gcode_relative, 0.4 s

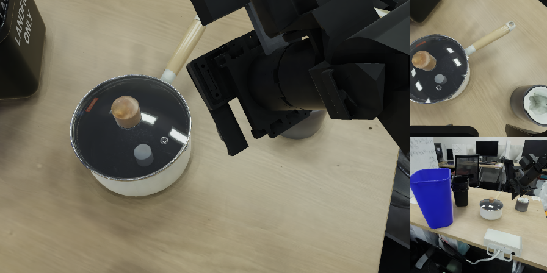R 542 -35 160, 58 -4 -81, -10 -99 -2, 74. Camera 403 153 559, 35 -29 -89, -63 -77 1

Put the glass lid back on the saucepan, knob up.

G91 G1 X-7.6 Y-10.4 Z-1.5 A-0.1 B1.8 C-1.0 S74.0
